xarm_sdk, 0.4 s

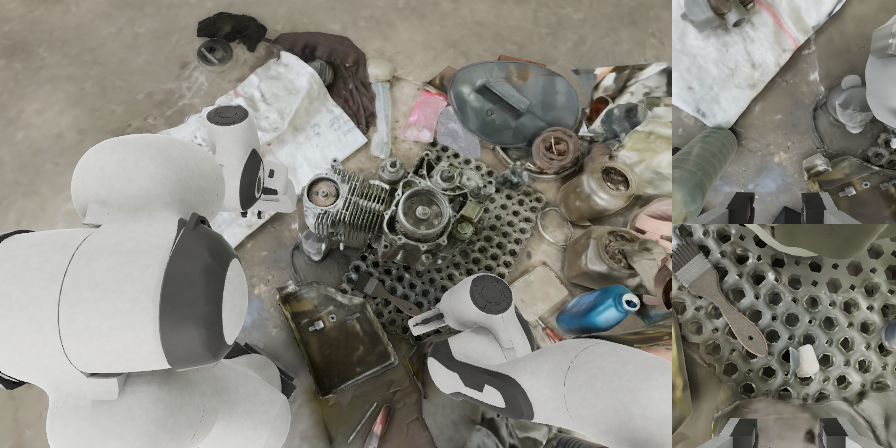R 379 -9 152, -1 -1 -100, 81 -59 0, 32. L 303 476 254, -23 -13 -97, 49 -87 0, 26. Camera 145 140 1113, 27 18 -95, 57 -82 0
right.set_servo_cartesian([379.2, -9.4, 151.7, -179.9, 0.5, 54.0])
right.set_gripper_position(354)
left.set_servo_cartesian([303.2, 475.7, 254.3, 179.9, 15.1, 29.1])
left.set_gripper_position(287)

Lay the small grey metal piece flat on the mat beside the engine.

finish()
